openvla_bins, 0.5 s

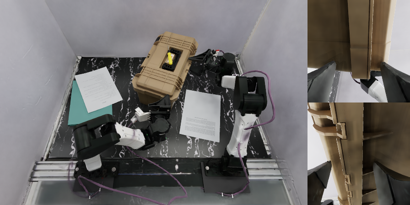R 206 -217 905, -84 -43 33, 6 53 84, 68. L 56 -6 788, -1 -84 54, 4 -54 -84, 71. Camera 846, -2 -51 -86

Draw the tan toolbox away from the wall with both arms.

144 135 124 127 131 136 197 100 142 124 125 134 146 198
